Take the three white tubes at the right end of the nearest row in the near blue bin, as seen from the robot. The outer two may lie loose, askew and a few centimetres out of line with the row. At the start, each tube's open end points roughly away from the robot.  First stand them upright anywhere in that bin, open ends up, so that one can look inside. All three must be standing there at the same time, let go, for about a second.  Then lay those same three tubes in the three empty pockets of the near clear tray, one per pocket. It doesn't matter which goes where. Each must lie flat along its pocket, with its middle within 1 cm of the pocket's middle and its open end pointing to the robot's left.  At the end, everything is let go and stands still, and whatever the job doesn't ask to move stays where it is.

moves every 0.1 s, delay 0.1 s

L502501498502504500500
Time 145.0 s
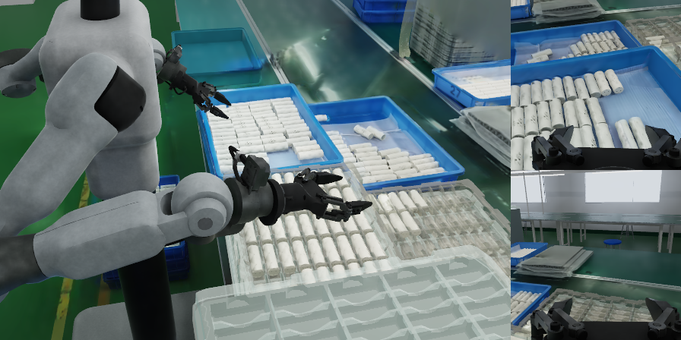C534 R550636433586524545546502411090e396636379 L483677588581558493493497400090e343634558

L503501496503509500500
L504503495505514501500e501485538
L504504496506516501500e503481545
L505505494506517502500
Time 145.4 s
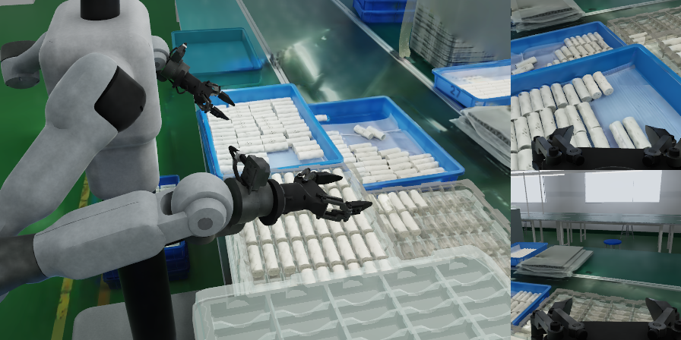C534 R550636433586524545546502411090e396636379 L485677586580558484478503402090e343631567

L505505495507517502500
L506504495507518501500
L506504495507518501500
L506504495507518501500
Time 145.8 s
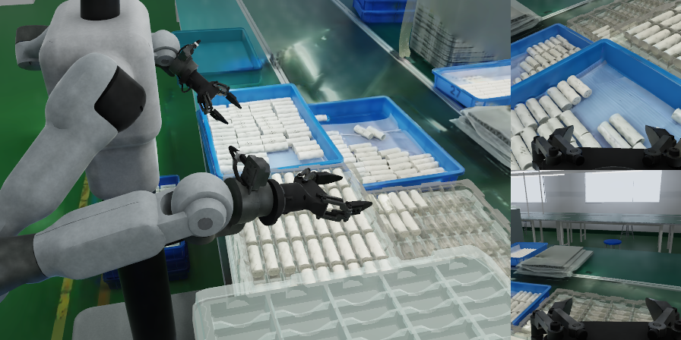C534 R550636433586524545546502411090e396636379 L488678583572562470453511412090e348625584

L507503494507518501500
L507503495507518501500
L507503495507518501500
L507504495507518501500
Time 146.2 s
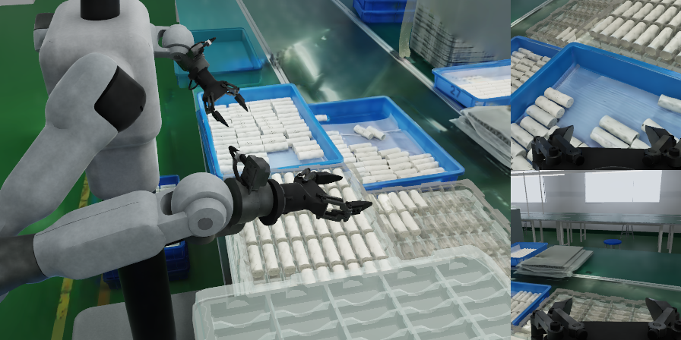C534 R550636433586524545546502411090e396636379 L491679580562567458432519429090e357621599

L507504494506518500500
L506504495506518501500
L506504496507518501500
L507503495508518500500
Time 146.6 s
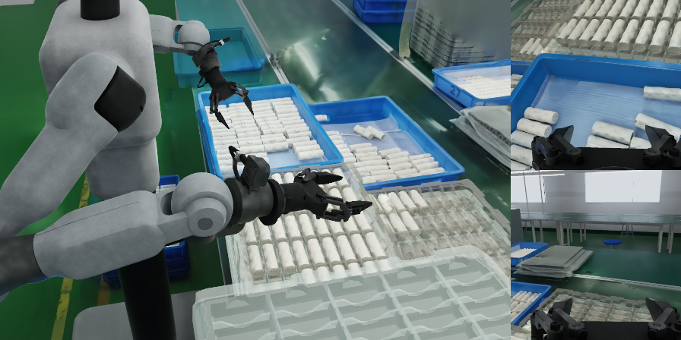C534 R550636433586524545546502411090e396636379 L493680577549571449415524452090e368615612

L506504495507518501500
L506503494507519501500
L507503495507518501500
L507503495507518501460
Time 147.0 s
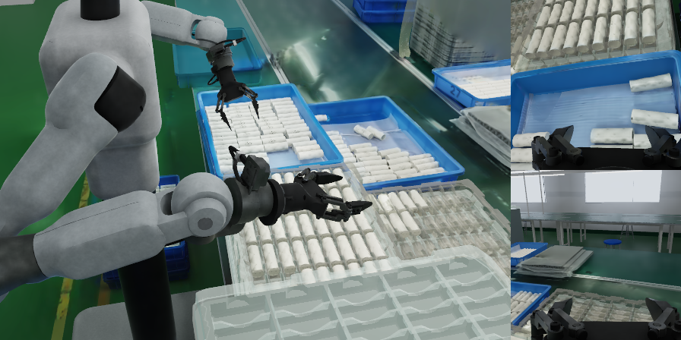C534 R550636433586524545546502411090e396636379 L496681573534577446406527480090e384604623

L507504496507518501460
L507504496507518501460
L506504496507518501479
L505505496507518502491
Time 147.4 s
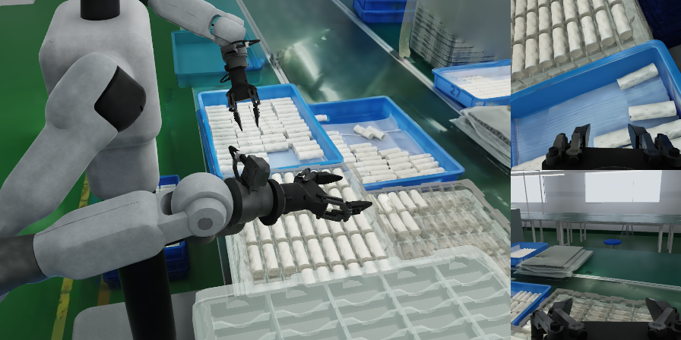C534 R550636433586524545546502411090e396636379 L499682570518582446404527509046e404587629

L505505495507518502500
L507504495507518501500
L507504495507518500500
L507503496507518500500
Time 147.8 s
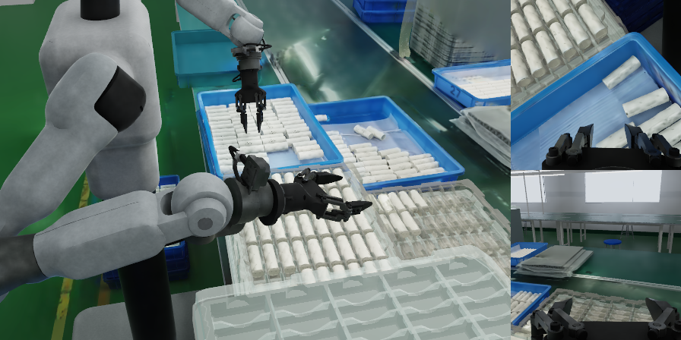C534 R550636433586524545546502411090e396636379 L501683568503588452410523537041e424574629

L507503495507518501500
L507503495508518501500
L507503495507518500500
L507503494507518501500
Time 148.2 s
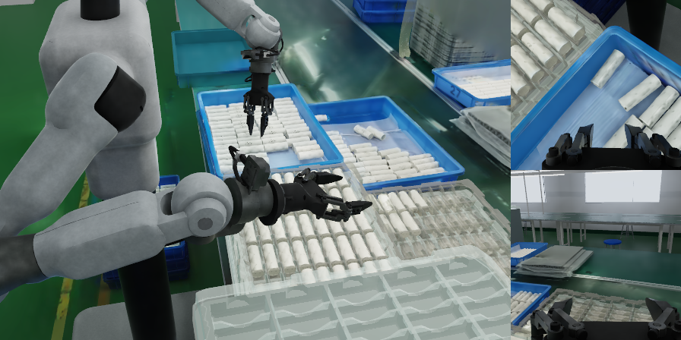C534 R550636433586524545546502411090e396636379 L503684565491592462423517561041e441567624

L507503495507518501500
L508503494507519500500
L507503495507518501500
L507503494506516501500
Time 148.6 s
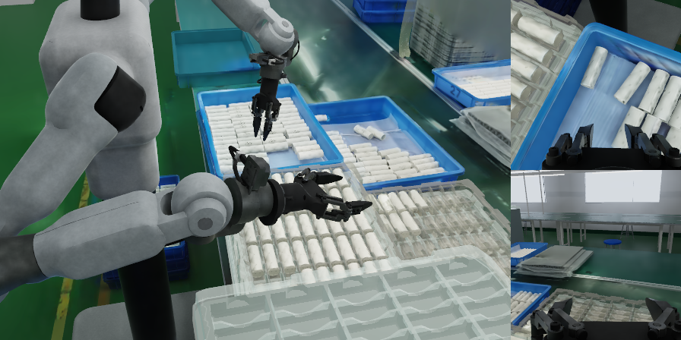C534 R550636433586524545546502411090e396636379 L506686562481595475442510581041e454564618

L507502496505514500500e520502489
L505502497504512500500
L503501497502506500500
L503501498503506500500
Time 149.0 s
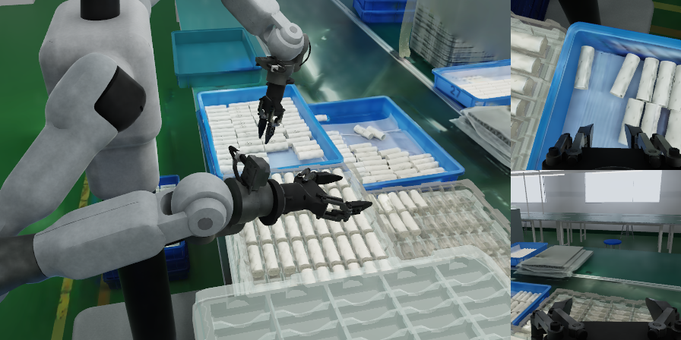C534 R550636433586524545546502411090e396636379 L508686561477596486458504591041e462563613

L503502498504508501500
L504501496503509501500
L503501499502507500500
L503501499502505500500
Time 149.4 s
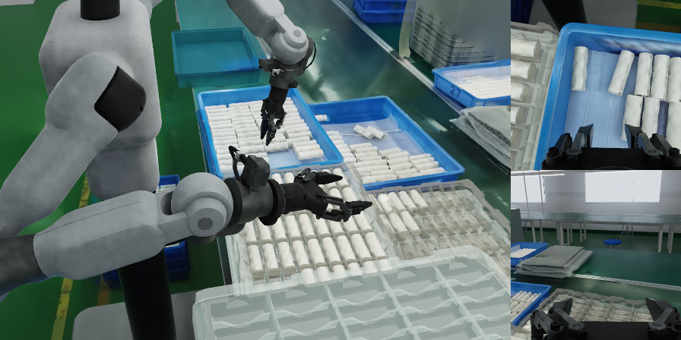C534 R550636433586524545546502411090e396636379 L509687560476597492468500595041e467563610

hold
Le501504501
Le499504503
hold
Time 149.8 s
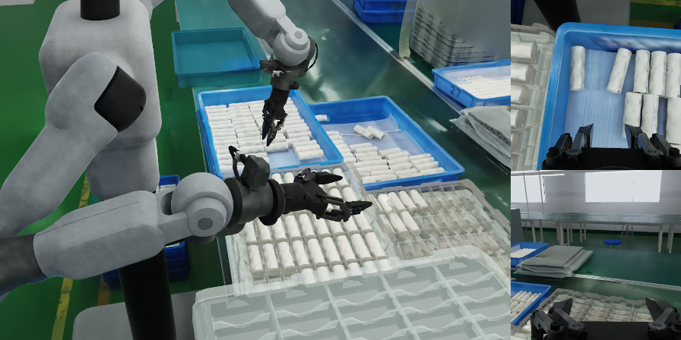C534 R550636433586524545546502411090e396636379 L509687559475597494472498596041e468563609

hold
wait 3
L493506494495501501492
L487512487490502503492
L480518480485502505494
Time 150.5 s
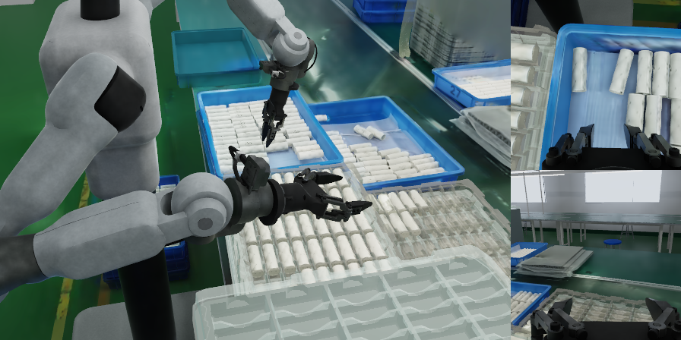C534 R550636433586524545546502411090e396636379 L508688558474596490473503596037e467565610

L479519477483502505500
L485513486489500503500
L486514486491500503500
L485517481489502503500
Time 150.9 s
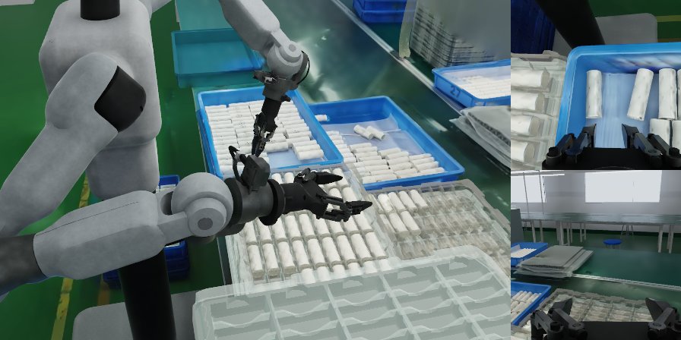C534 R550636433586524545546502411090e396636379 L501695550469591473474519595033e466573614

L485516487492501503500
L489514497498502502500
L492516498499501501500e518493481
L491516493e516498485
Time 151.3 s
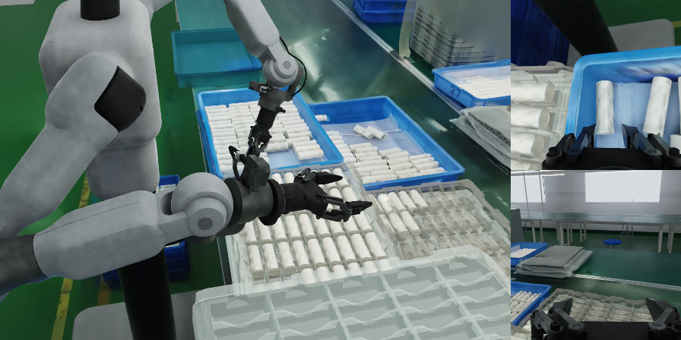C534 R550636433586524545546502411090e396636379 L496701545466587464475528593033e473568607

L494512497
L495511496
L497507497
L497505498500497500500
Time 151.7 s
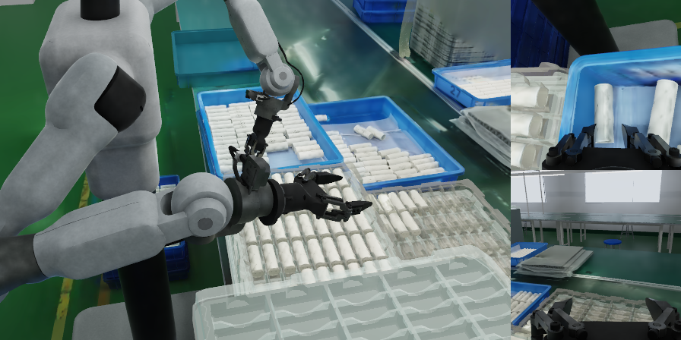C534 R550636433586524545546502411090e396636379 L493706543465587464475528593033e477569603

L498505499500495500500e502497497
L495504500499497501500e504496495
L497503500500499500500
L498504500501499500500
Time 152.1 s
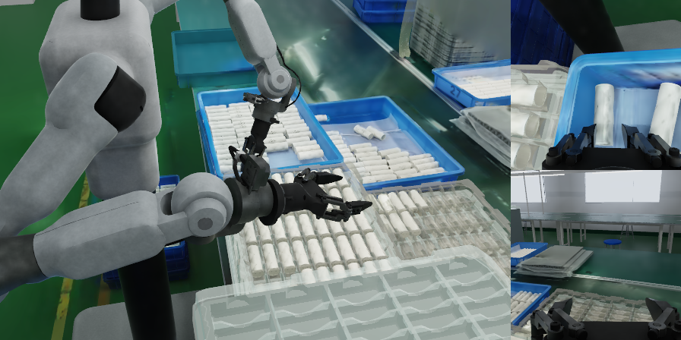C534 R550636433586524545546502411090e396636379 L493708543467586462471529591033e477569602

L497505500501498500500
L496505501
L495506502
L495507502
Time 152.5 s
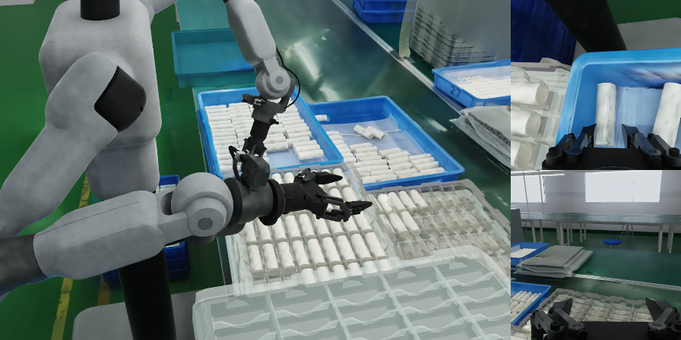C534 R550636433586524545546502411090e396636379 L493708542468586461469529590033e478569602

L495506503501500501484e505499494
L497503501500500500484e505497494
L501500500500500500489
L501499500500500500493
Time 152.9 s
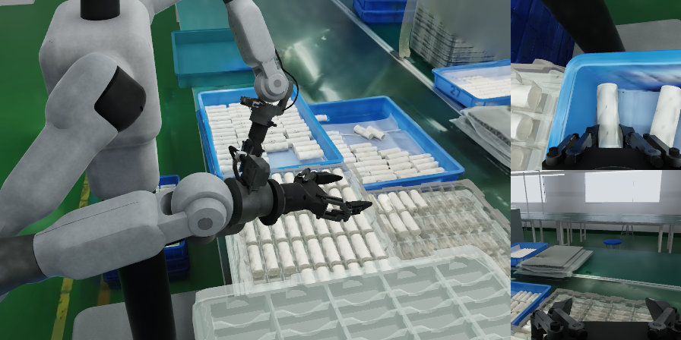C534 R550636433586524545546502411090e396636379 L491710542468586461469529590025e479569601

L501499500500500500493
L500499500500500500493
L500500500
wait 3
L502489502501501495490
L504478504502501491490
L506469505503502487490
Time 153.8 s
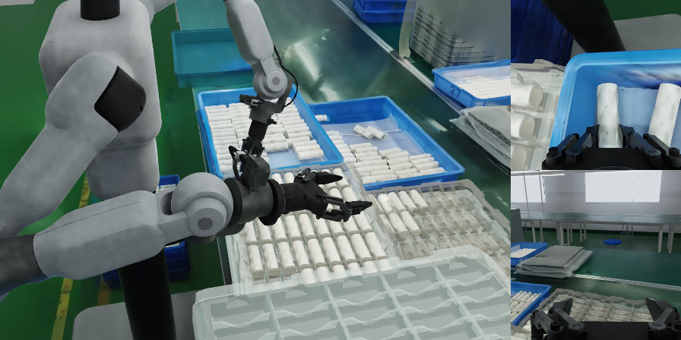C534 R550636433586524545546502411090e396636379 L493708543472588463471529591025e477566602

L508467506503503485490
L514472506503503483490
L519480508504502482490
L522488509504502482490
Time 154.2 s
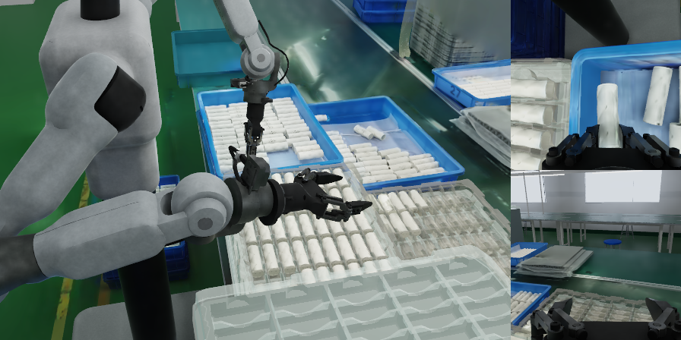C534 R550636433586524545546502411090e396636379 L499697546493595468481530594025e465555607

L525493510504503482490
L526496511503503482490
L527495510503503482490
L527495510503502482490
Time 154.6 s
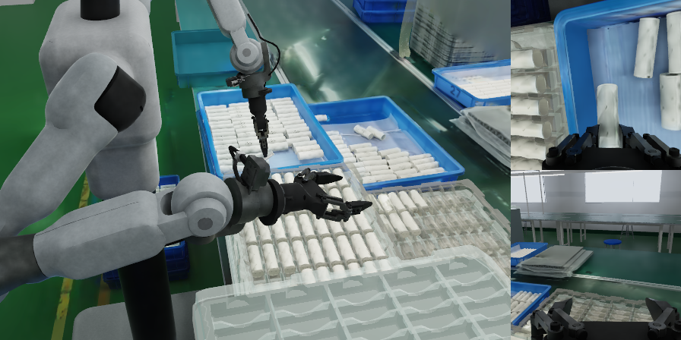C534 R550636433586524545546502411090e396636379 L511694551518595474493528596025e459553611

L528495510504502482490
L526496511504502482490
L525497510504502482490
L525499511504502483490
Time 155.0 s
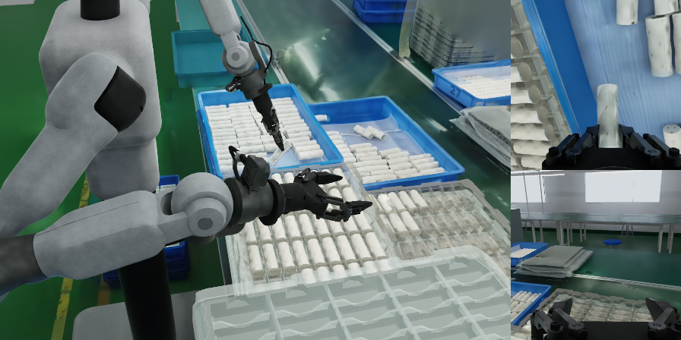C534 R550636433586524545546502411090e396636379 L524691556544587478504522597025e456556613

L525499511504503483490e500517507
L527498514504502482490e501519507
L528498514503501482490
L528499514504502482490
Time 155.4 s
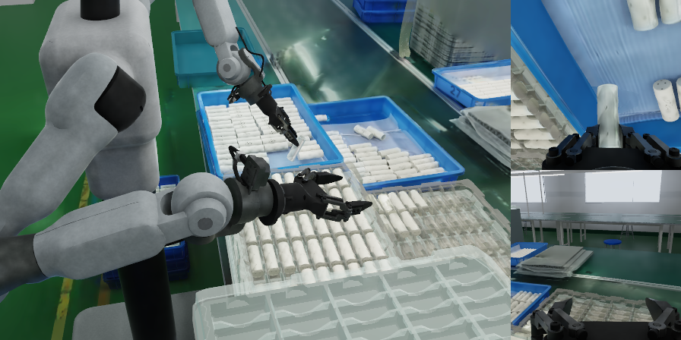C534 R550636433586524545546502411090e396636379 L536689560565573480514514598025e457562616

L527500515504502483490
L523506512504502484490e502535508
L520511511504501484490e500543510
L510510509501499491490
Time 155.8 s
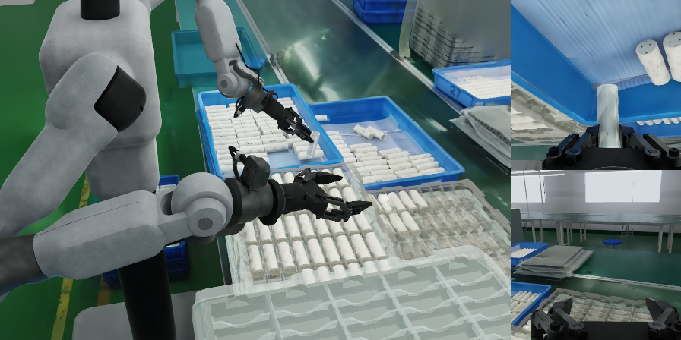C534 R550636433586524545546502411090e396636379 L546689564581555481520504598025e460572617

L504512505501500495490
L505512503502500494490e495528506
L502517503502500495490e491532508
L502512505500499496490
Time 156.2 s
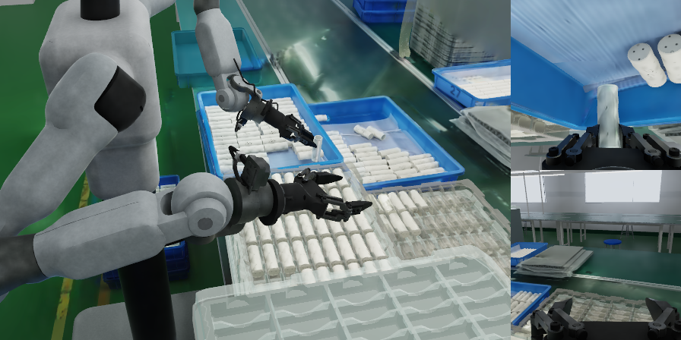C534 R550636433586524545546502411090e396636379 L549694565586547481522500598025e460583619

L502508503
L501507502501500498490e489517506
L501506500e484520508
L500508505
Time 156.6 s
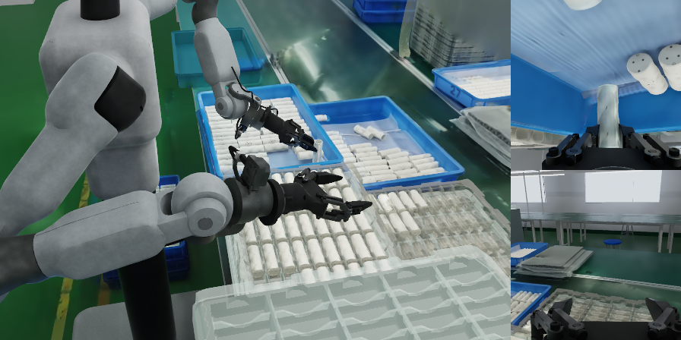C534 R550636433586524545546502411090e396636379 L549697565588544481522498597025e457590620

L501505502
L500504501500500499490e490513504
L501504500e488514505
L500505504
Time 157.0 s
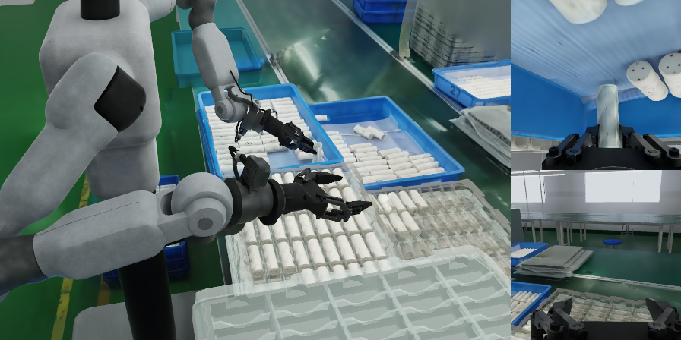C534 R550636433586524545546502411090e396636379 L549699565588544481522498598025e454595622

L501502502
hold
hold
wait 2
L499501501500499500515
